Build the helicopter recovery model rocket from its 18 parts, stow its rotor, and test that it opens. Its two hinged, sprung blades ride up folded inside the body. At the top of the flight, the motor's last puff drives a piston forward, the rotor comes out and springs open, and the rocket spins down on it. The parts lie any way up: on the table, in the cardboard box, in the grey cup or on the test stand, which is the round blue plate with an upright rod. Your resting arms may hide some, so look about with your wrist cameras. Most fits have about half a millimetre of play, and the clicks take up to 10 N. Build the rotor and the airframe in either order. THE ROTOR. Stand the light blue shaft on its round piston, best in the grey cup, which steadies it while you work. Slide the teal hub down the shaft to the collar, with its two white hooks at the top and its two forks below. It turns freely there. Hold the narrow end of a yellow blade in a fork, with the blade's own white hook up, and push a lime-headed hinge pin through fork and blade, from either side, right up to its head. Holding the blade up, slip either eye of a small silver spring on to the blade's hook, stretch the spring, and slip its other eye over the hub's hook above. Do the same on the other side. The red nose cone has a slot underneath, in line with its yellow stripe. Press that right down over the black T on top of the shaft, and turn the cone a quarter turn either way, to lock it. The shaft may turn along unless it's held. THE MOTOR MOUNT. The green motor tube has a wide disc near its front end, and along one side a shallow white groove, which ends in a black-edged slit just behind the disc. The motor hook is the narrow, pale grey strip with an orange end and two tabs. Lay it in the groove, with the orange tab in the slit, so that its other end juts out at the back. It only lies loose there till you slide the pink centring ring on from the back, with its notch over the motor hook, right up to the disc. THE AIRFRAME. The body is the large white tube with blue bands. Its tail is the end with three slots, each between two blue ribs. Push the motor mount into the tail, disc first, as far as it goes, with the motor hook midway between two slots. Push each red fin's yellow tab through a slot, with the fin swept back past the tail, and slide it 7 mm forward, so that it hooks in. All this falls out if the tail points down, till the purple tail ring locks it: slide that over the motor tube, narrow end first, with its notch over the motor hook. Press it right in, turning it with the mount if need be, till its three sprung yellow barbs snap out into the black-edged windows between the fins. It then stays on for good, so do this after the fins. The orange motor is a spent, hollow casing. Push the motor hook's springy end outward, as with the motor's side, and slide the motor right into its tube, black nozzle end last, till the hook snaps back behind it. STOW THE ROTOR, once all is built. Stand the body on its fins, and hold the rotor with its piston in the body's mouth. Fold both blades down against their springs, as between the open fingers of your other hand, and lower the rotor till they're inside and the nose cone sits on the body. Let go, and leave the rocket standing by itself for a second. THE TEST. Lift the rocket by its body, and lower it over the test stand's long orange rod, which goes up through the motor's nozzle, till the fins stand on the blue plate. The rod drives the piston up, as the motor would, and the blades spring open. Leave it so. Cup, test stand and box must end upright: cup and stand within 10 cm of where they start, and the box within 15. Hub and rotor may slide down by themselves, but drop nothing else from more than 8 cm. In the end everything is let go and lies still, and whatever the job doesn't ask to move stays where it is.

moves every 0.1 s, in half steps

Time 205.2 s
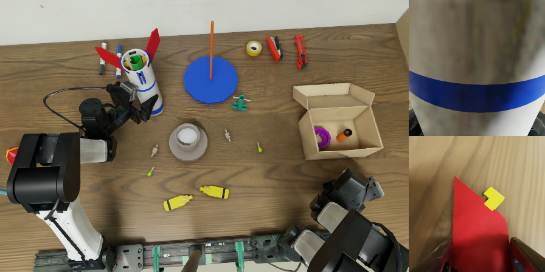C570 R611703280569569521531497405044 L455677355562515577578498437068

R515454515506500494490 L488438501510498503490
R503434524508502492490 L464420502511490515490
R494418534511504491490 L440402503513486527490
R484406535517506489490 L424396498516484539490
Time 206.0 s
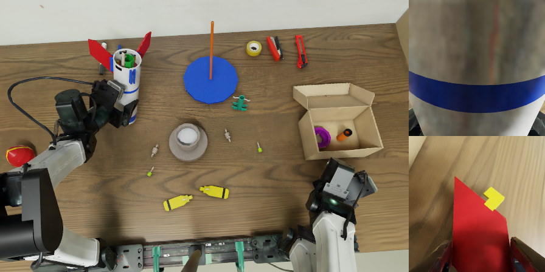C570 R597691279564574519536493407044 L438674348544545578583513445068

R472392499521510483490 L425420474521500559490
R471390513521498483490 L431428470517504557490
R469388526519488483490 L436430469517508555490
R480404529517490485490 L453424484520508543490
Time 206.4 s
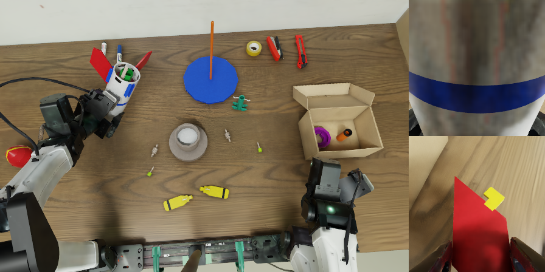C570 R589680279564572524543492410044 L428676340532560573576530443069

R484420541515486489490 L459434478518510539490
R480436547508480492490 L462448464510512537490
R478444547502478494490 L464454462508512532490
R471446551500474494490 L466466458506514530490
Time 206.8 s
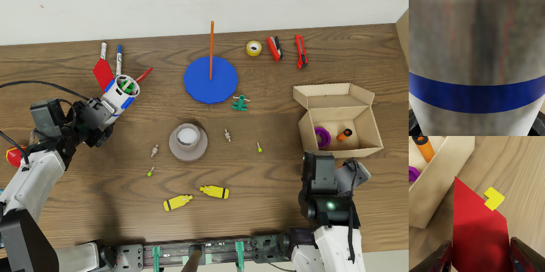C570 R585674285562572531553492415044 L423677332524569568567539437069

R467444556500468494490 L471482450502514530490
R463442560500466496490 L475494445499514528490
R455440562498464494490 L479508443497516526490
R447440565498460494490 L483520443495518524490
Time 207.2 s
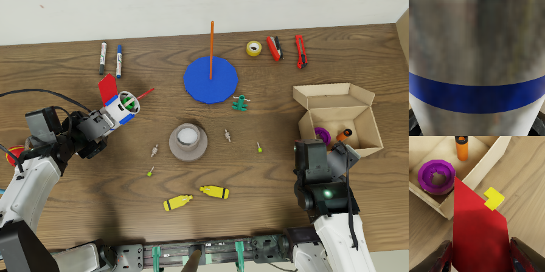C570 R578669293556573539567487427044 L418681324517578560557542429069

R455446558500466494490 L488516453497516518490
R451446556500466494490 L494500470501514512490
R443446557498462494490 L497492478504508506490
R445446555500466496490 L499488484504506502490
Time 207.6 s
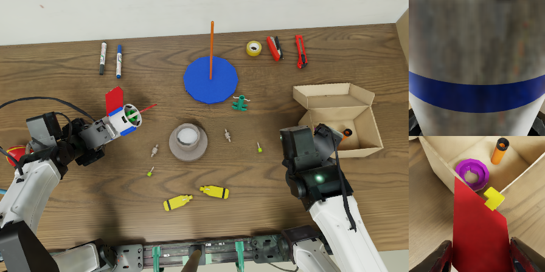C570 R569666301549575545580483442044 L417684320514581556548544424069

R443448551502466496490 L503486486506502498490
R444452545502468494490 L503484488506502496490
R446452543502470494490 L505482490506500494490
R456456538504474496490 L505482490506500494490
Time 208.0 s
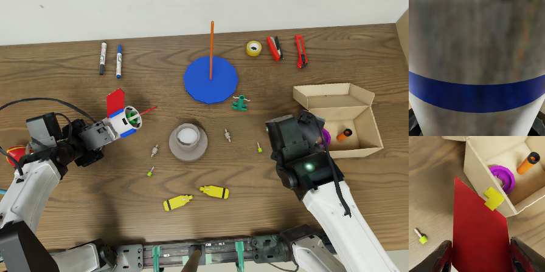C570 R560663307542576549588479457044 L416685319514582556546545423069

R462462530504478496490 L506482492506498494490
R465466526504480496490 L508482496506500494490
R469468526504484496490 L508484502506500494490
R473468525504486496490 L508490502504500494490
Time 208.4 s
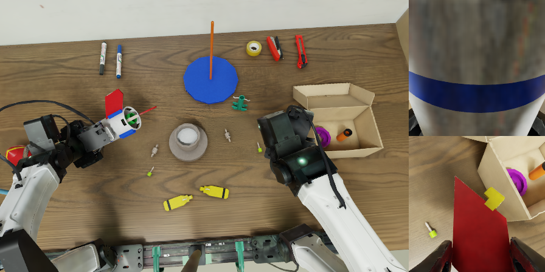C570 R556663309539577550591477466044 L417683318514581558547546424069

R475468523506488498490 L506494502
R477468521506488498490 L504498502
R477468521506488498490 L502498504
R477468521506490498490
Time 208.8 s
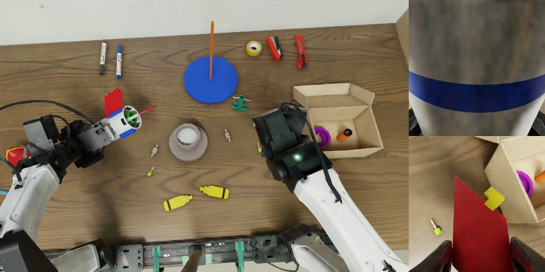C570 R553664311537578550592475471044 L417683318516580558548545425069

R481468519508492498490
R487468517510494499490
R491466516510496501490
R491466516510498501490
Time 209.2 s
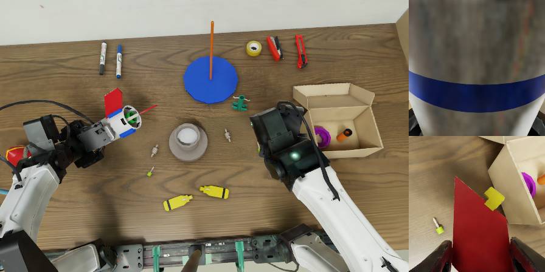C570 R552664311536578550593474473044 L417683318516580558548545425069

R491466516510498501490
R493466516510498501490
R495474510508498498490
R500484504
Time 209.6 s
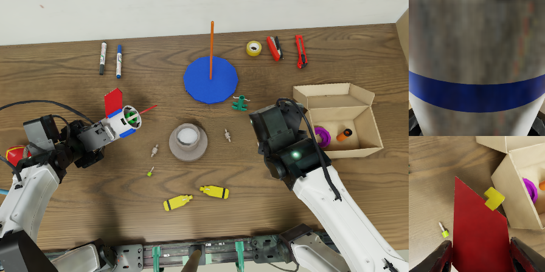C570 R551661313535577553593476474044 L417683318516580558548545425069

R502488502
R504490502
R504492500
R502496498
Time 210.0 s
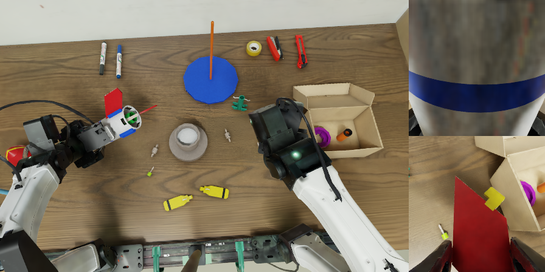C570 R551660313536576554593475473044 L417683318516580558548545425069

hold
R472494509498488500490 L498496504
R443490519496476498490 L498496504
R435490525494472498490 L498494506
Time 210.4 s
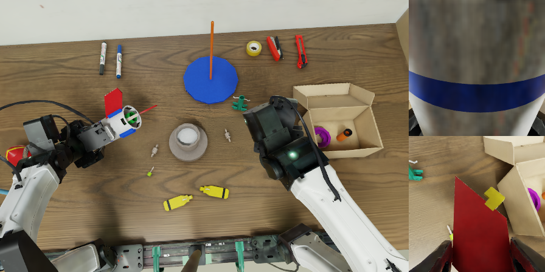C570 R545657315532575557595475480044 L417683318516580558548545425069

R429502522490470495490 L498494506
R423506520488466493490 L498494506
R423508516488468495490 L498494506
R419510514486466495490 L498494506
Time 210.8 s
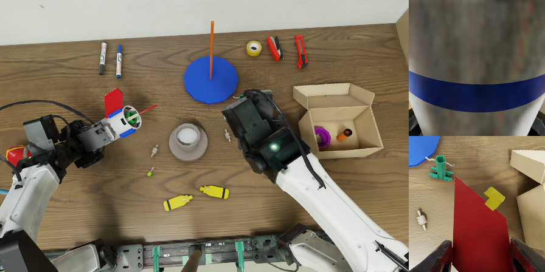C570 R534655318525576560596471497044 L417683318516580558548545425069

R415510510486466495490 L498494506
R415512508488466495490 L498494506
R414514504488466493490 L498498502
R412514501488464493490
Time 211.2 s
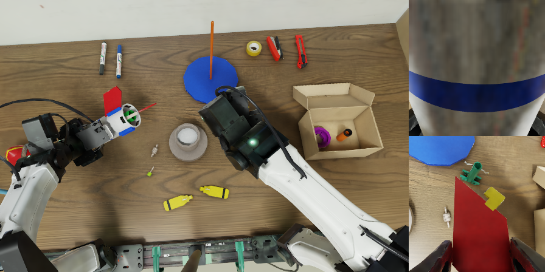C570 R520654320516577562594468515044 L417682319515579559548546425069

R412516499488466493490 L500504498
R412518493488466493490
R410520489486466493490
R411522487486466493490
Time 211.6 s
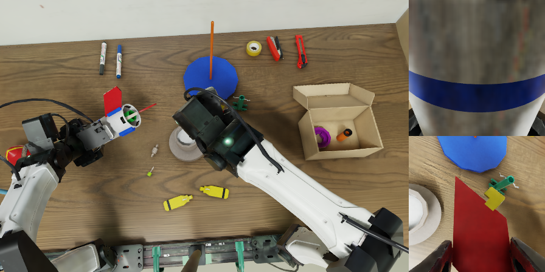C570 R505654319508578562588466532044 L417682319515580558548546425069

R409524485488466493490
R409524481488464493490
R409526477488464491490
R409526473488466491490
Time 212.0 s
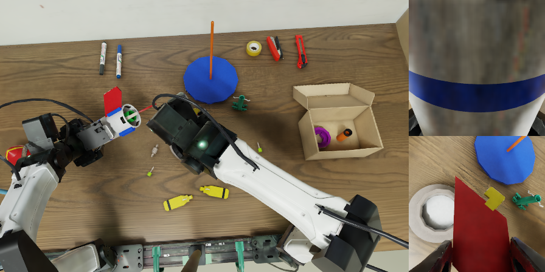C570 R491654316499579561579463549044 L417682319515580558548546425069

R409530469488466491490
R412530467490466491490
R439528475490476493490
R439528473490476493490
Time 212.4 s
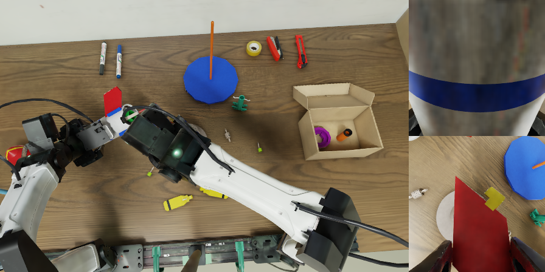C570 R478656312492580559569462561044 L417682319515580558548546425069

R434530469490474493490
R418534460490468491490
R418538452490466491490
R426538454490470491490
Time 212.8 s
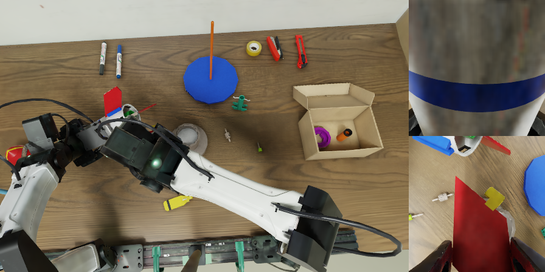C570 R467657306486581557558460571044 L417682319515580558548546425069

R436536459490474491490
R448532467492478494490
R457534478492482494490
R461532486492484494490
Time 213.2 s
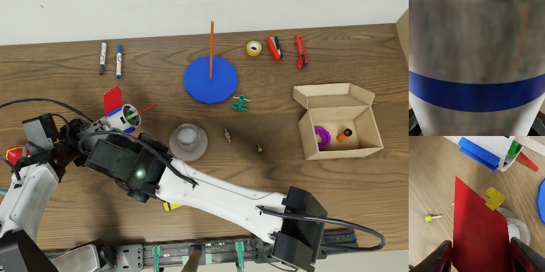C570 R459658302482582555549459577044 L417682319515580558548546425069

R462530492492486496490
R468532492492488496490
R472530493492490496490
R478526497492492498490
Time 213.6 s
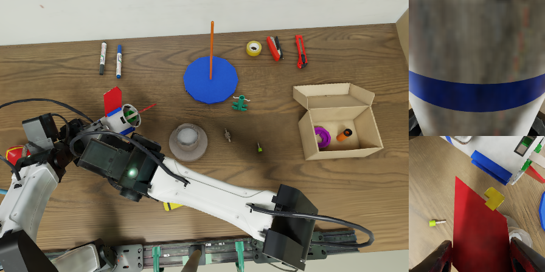C570 R455659302480582554545459579044 L417682319515580558548546425068

R484524503492494498490 L500502498
R490522507492496498490 L500504496
R491524510492498498490 L500504496
R496528508492500498490 L502504496
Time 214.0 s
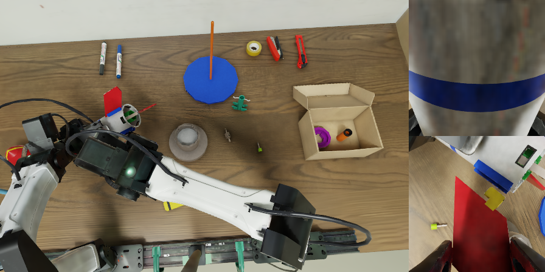C570 R454658302478582554544459580044 L417682319515580558548546425068

R498530506492500498490 L502504496
R498530504492500498490 L502504496
R498530504492500498490 L502504496
R498530504492500498490 L502504496
R498530504492500498490 L500504496
R498526504492500498490 L500504496
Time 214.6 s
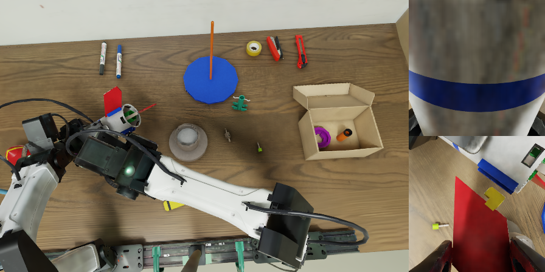C570 R453660302479583552543460581044 L417682319515580558548546425068

R500520504 L502504496
R500510502 L502504496
L502504496
L500504496
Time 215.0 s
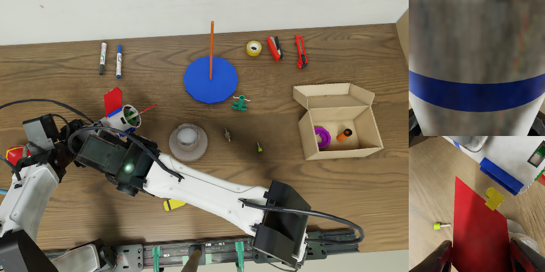C570 R453661302479584550543462582044 L417683319515580558548545425068

hold
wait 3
R498506494504504498490
R497512490506508498490
R504520494506514498490
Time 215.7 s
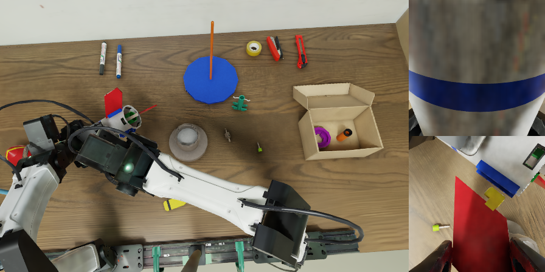C570 R453662303479583551545461581044 L417683318515580558548545425068

R512528497506518496490
R516530497504518494490
R502512498506512498490
R490492501506508504490
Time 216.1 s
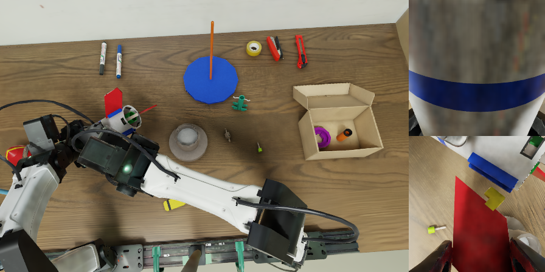C570 R454664304483583554549460577044 L417683318515580558548545425068

R488488499506504504490
R488488497504504504490
R488488497504504504490
R488486497504504504490
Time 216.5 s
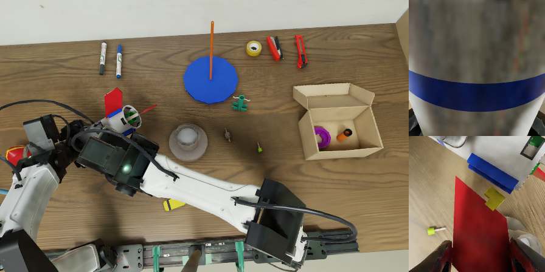C570 R454665304484583554550460577044 L417683318515580558548545425068

R490486495504502504490
R490486495504502504490
R492488496
R494490496
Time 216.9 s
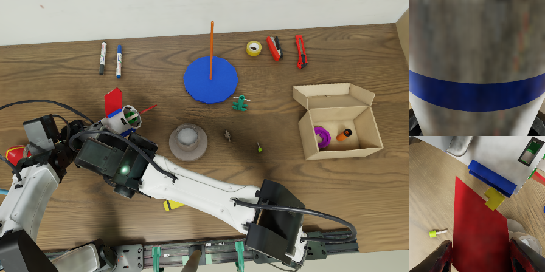C570 R453663304483582555551460576044 L417683318515580558548545425068

R498494498
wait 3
R504500504502498498490
R505498510
R512512509500498494490
R518522507498498492490
R522530507496500492490
R516522509498500494490
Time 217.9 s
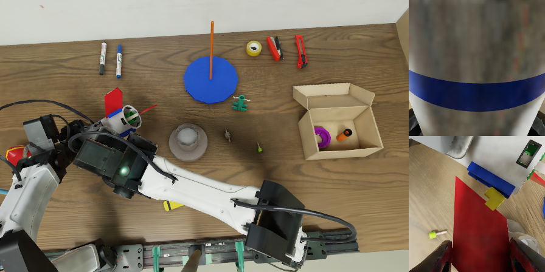C570 R453663304483581556551459575044 L417683319515580558548545425068

R507512510498498496490
R505506510
R501502510
R497500510500498500490
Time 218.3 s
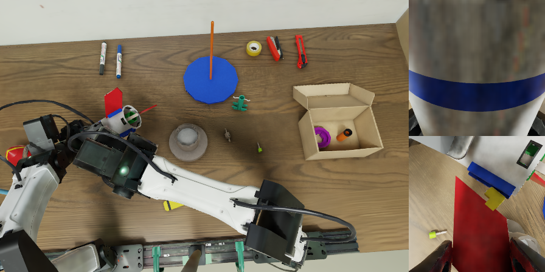C570 R452663304483581556551459575044 L417683319515580558548545425068

R495502510
R497504510
R499504510
R501504510
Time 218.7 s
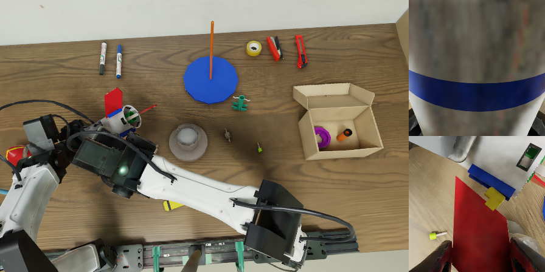C570 R452663304483581556551459575044 L417683319515580558548546425068

R501504510
R501504510
R501504510
R500504508
R500504506
R500502506
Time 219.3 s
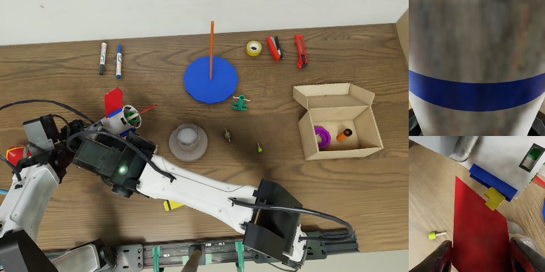C570 R452663305483581556550458576044 L417683319515580558548546425068

R500500506
hold
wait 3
R500500500
R502500500498500500490
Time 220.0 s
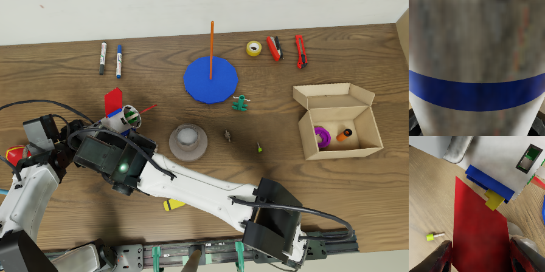C570 R452663305483581556550459576044 L417683319515580558548546425068

R502500504
R500500508
R492500498
R485500487502500500490
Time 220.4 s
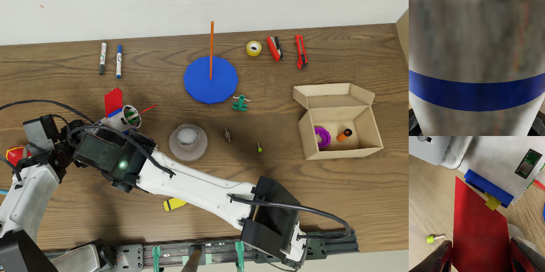C570 R451664306483582555551459576044 L417683319515580558548546425068

R489500485
R498496496502498500490
R502492502500496500490
R504492506498494500490
R506490506498494500490
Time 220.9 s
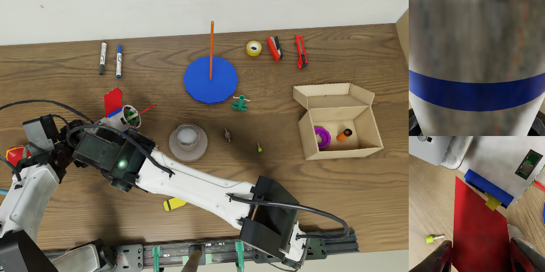C570 R451664307483582555550459577044 L417683319515580558548546425068

R504490504496490500490
R504490504494488500490
R506490506492488500490
R508488506492486500490 L504500500
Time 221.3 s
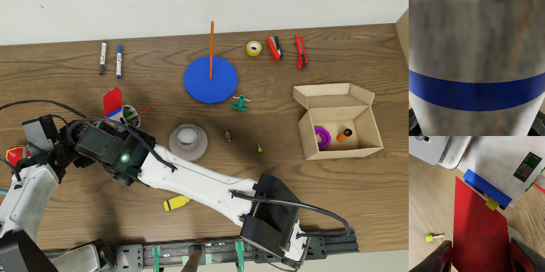C570 R451663308480584551546462581044 L416683319514580558548546425068

R508492506496490498490 L504500500
R506494506498492498490 L504500500
R506494504 L504498500
R506494504 L506498500
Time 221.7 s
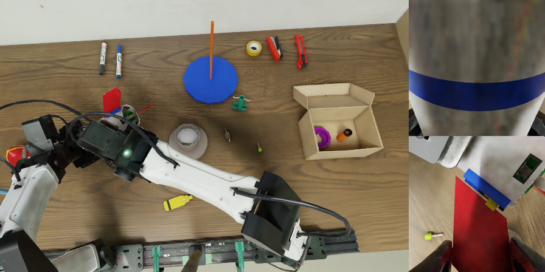C570 R451663308478585549542463583044 L416683318513580558549546426068

R506494502 L506500500
R506494502 L506498502
R506494502 L506500500
R506496502 L506498500
R506496502 L504498500
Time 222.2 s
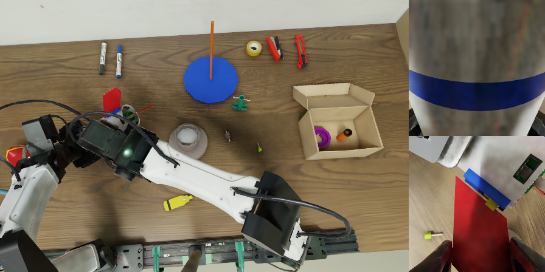C570 R451663308478585548542463583044 L416683318514580558549546426068

R506496502 L504498502
R506496502 L504500502
R506492502504502498490 L510500501500504498490
R508490500508504496490 L514502499500508496490
R512494497508504494490 L516502497500508496490
R514500493508504492490 L518504497500510498490
R520494509508510496490 L520504495500512498490
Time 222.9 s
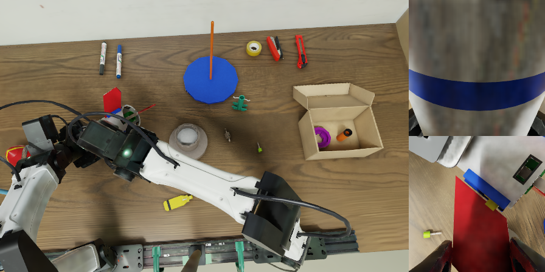C570 R452663308479585549541462583044 L417683318515580558549545425068

R523486529508514498490 L520504495500512498490
R517502527504510496490 L518504495500512498490
R511518529502508492490 L518504495500512498490
R518512531508508494490 L514504495500510500490
